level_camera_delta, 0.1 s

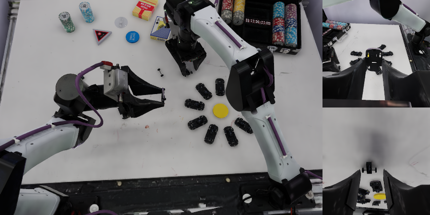R 91 780 459, -2 100 3, 90 1 45, 46. L -7 594 269, 99 -8 9, 9 0 -100, 28. Camera 803, 0 93 37, 100 0 0

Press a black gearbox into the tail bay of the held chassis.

R499510492496501498501 L500500500500500500472
